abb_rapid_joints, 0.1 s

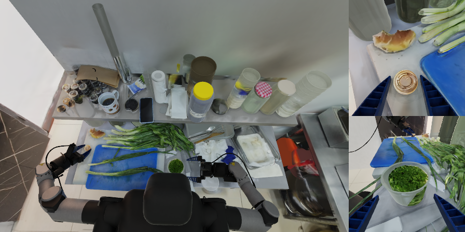R joints 2 -67 21 -105 42 -58 -16, 244 -138 80, 8 95 -31, 100 -9 -1, 101. L joints -7 80 -32 -43 -9 -62 22, 368 557 48, 71 -41 -57, -50 -86 0, 54. Camera 43 -39 1222, 45 0 -89, 2 -100 1
T_ROB_R: MoveAbsJ [2.3,-67.0,20.8,-104.8,42.1,-58.0,-15.9], vmax, fine, tool0;
T_ROB_R: g_MoveTo 101.2;
T_ROB_L: MoveAbsJ [-6.9,79.9,-32.0,-43.0,-8.7,-61.6,21.6], vmax, fine, tool0;
T_ROB_L: g_MoveTo 53.8;

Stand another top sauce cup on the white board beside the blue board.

T_ROB_R: g_MoveTo 102.2;
T_ROB_L: MoveAbsJ [-6.5,80.0,-31.8,-43.1,-8.5,-61.5,21.7], vmax, fine, tool0;
T_ROB_L: g_MoveTo 55.2;
